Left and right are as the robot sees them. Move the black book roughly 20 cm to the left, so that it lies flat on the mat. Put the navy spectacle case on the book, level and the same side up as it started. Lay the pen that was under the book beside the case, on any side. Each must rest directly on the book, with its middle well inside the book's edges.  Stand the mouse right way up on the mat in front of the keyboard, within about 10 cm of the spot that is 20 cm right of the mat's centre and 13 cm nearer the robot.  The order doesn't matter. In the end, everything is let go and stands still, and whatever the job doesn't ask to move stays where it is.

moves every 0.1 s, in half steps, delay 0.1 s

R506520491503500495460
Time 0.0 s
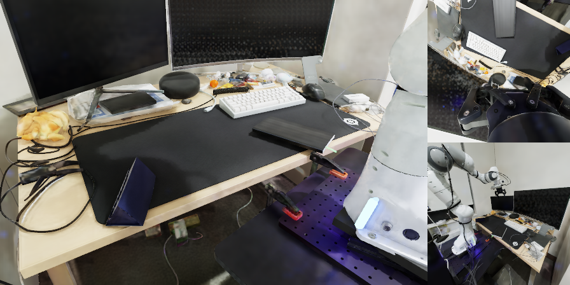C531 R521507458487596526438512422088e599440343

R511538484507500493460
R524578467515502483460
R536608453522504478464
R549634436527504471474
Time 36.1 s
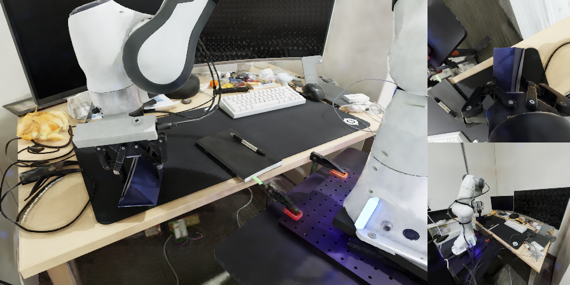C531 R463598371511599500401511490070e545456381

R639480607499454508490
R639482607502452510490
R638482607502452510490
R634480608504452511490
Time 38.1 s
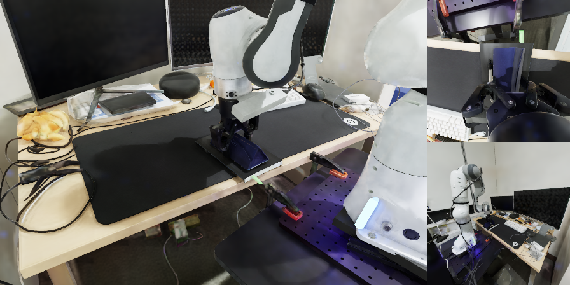C531 R516603406510599504420510441070e568445376

R469500508501500508490
R481500506
R490502502
hold
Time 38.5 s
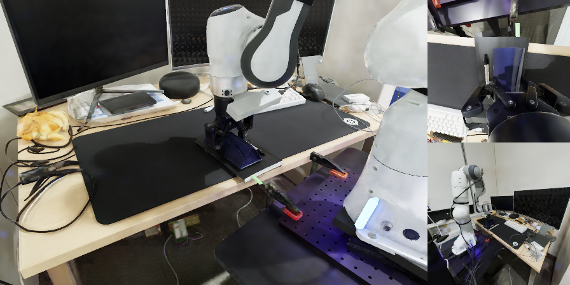C531 R512603407507600504420508441070e568445378

hold
hold
hold
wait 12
R502498500502500500514
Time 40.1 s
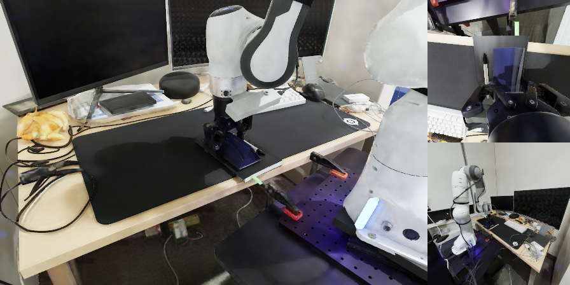C531 R511604407506600504420508441070e568445378

R502498500502500500512
R502498500502498500512
R502498500500498500507
hold
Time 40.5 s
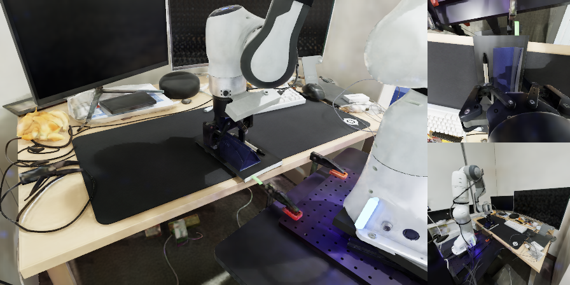C531 R511603408506600505420508441082e568445378

R504500499
R504502497
R504502499
hold
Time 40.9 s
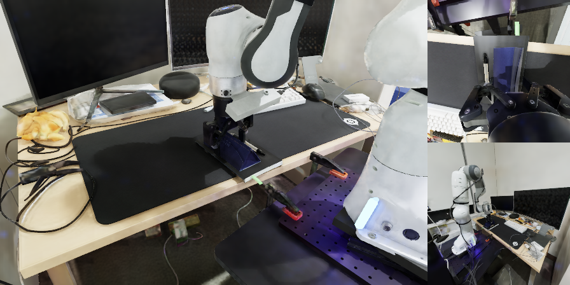C531 R511603407507600505420508441082e568445378

hold
hold
hold
hold
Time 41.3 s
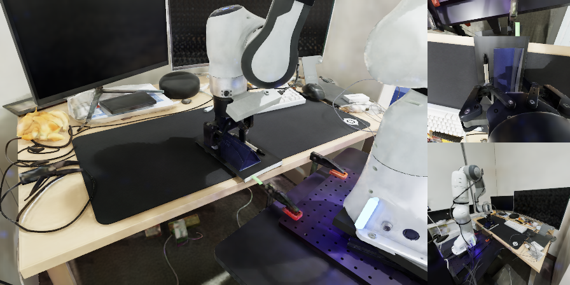C531 R512603407507600505420508440082e568445377

R500478500
R500456500
R502412502
R509376504
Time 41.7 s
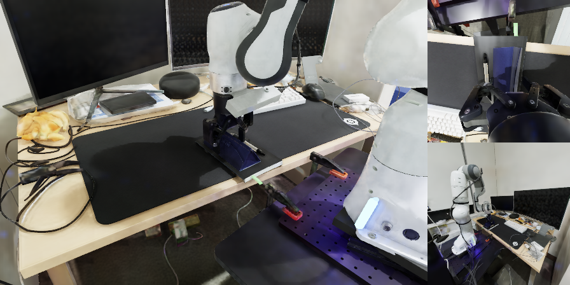C531 R511601408505600502419505441082e569444373

R533368526507498495500e543470299
R553368547509498494500
R580406579509498494500
R600444602503498495500
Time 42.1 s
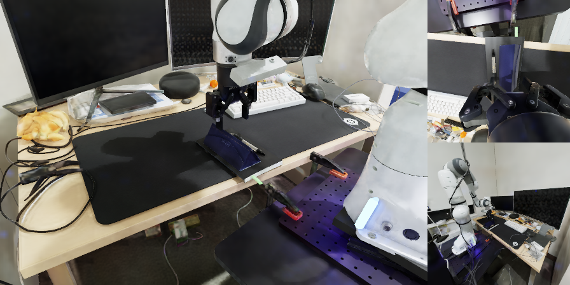C531 R515582415505600505419507441082e573440353

R613480618
R617502629495500497500
R616510635495498495500
R605514641495498497500
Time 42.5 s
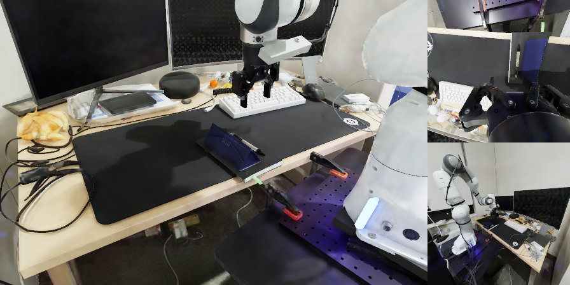C531 R532578431506600507419509442082e576439349

R596516647494498499500
R593518652494498501500
R592520658494498501500
R594522660494498501500
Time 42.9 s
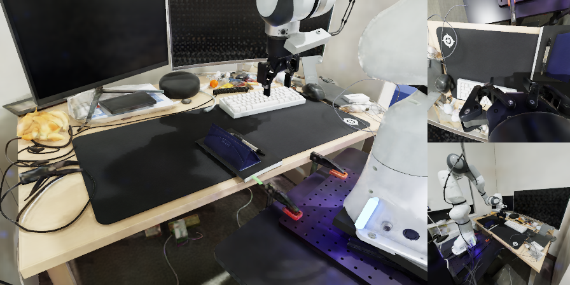C531 R550578451507600507419510442082e578440360

R595526662494498501500
R597526661494498499500
R599528661494498499500
R601528661491498498500
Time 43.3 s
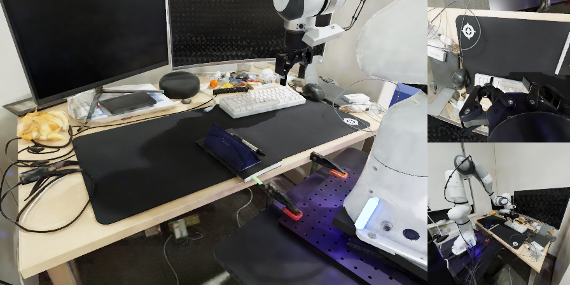C531 R568578476506599508419509442082e583443377

R603528660491498498500
R605530662491498498500
R605536662493510495500e529580635
R607540663493522495500e523592636
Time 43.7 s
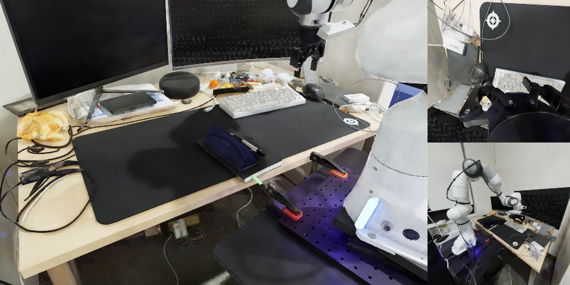C531 R582578494506599508419510442082e588449390

R597548655494536491500
R584552647496544491500
R556550618496542491500
R537548593495536493500
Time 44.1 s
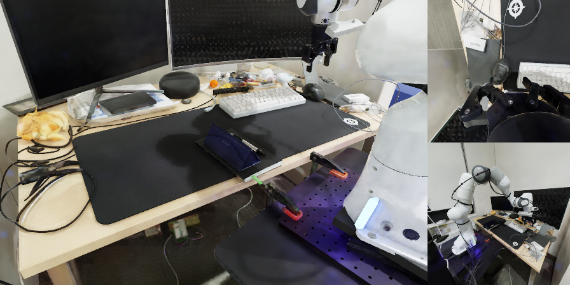C531 R601580517510599508410513458082e592459405

R517538560495524493500
R507530537493516495500
R500524520493510495500
R496522511493508495500
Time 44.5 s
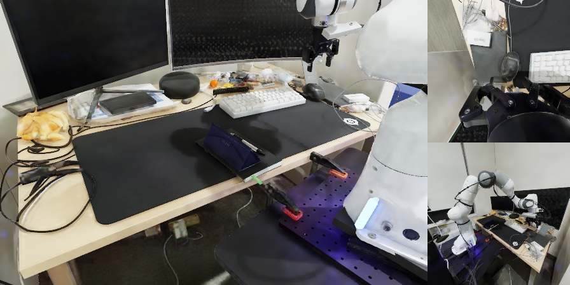C531 R603583523511599508407513465082e592465411

R495522505493508495500
R496524503493506495500
R497522505495504495500
R501516504
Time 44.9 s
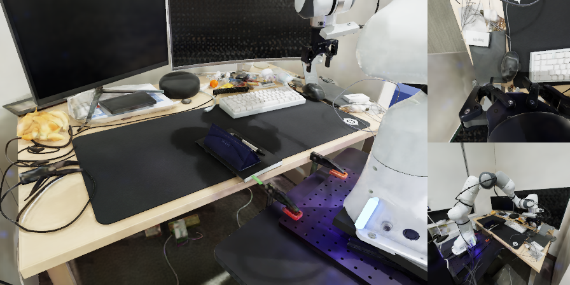C531 R602584524512599505407513467081e591466413

R503508504
R504500501
R504496499
R502494498
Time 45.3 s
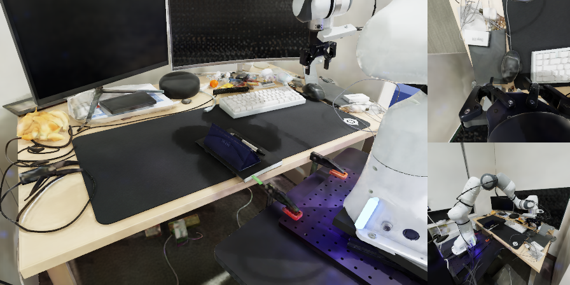C531 R603586525514599504407515468081e591468414

R499496496
R499498496
R499498494
R499498494
R499498494
R499498494
R499498494
R499498494
R499498494
R499498494
R499498496
R499498496
hold
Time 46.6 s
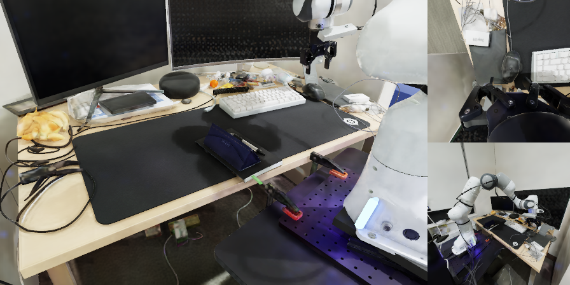C531 R603585524514599504407515468081e591468414

hold
hold
hold
hold
